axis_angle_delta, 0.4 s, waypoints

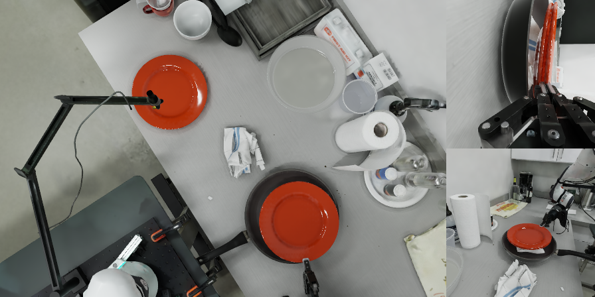R 465 -257 79, 40 86 -30, 18 25 95, 1. Camera 411 138 1473, 3 4 -100, 83 -56 0

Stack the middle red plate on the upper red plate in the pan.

position: 0.1 0.0 -0.3; rotation: -0.63 0.77 0.08 0.1; gripper: 0.0
